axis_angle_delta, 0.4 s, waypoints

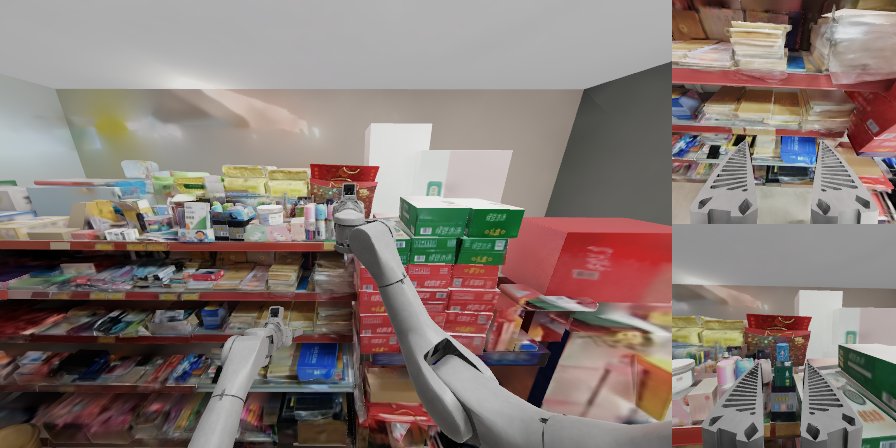R 628 -26 201, 100 -6 0, -6 -100 0, 74. L 535 229 -324, 77 0 -64, 2 -100 3, 118. Base. Camera -119 23 335, 96 0 -28, 0 -100 0

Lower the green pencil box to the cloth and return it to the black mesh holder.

done
